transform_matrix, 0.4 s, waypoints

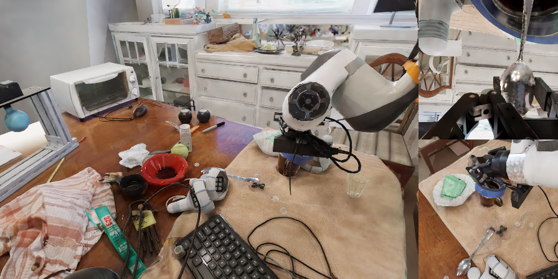R 491 -181 167, 17 -83 -54, 97 22 -3, 43. Camera 373 514 513, 47 -71 -53, -84 -53 -3
matrix: -0.144 0.975 0.172 0.491 0.517 0.222 -0.827 -0.181 -0.844 -0.030 -0.535 0.167; gripper: 0.043

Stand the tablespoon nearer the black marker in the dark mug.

matrix: -0.144 0.974 0.172 0.490 0.519 0.223 -0.826 -0.181 -0.843 -0.029 -0.537 0.169; gripper: 0.003
